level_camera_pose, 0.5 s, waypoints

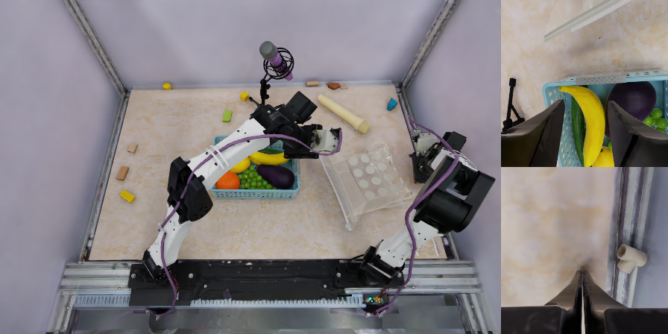R 542 947 470, 14 90 42, 99 -16 1, 0. L 130 781 493, 55 82 17, -16 30 -94, 44. Camera 964, -3 87 48, 100 3 0
R636737368514590542599484501000 L533695373555582517484530406044

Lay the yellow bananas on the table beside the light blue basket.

L523698382553584510538488408054
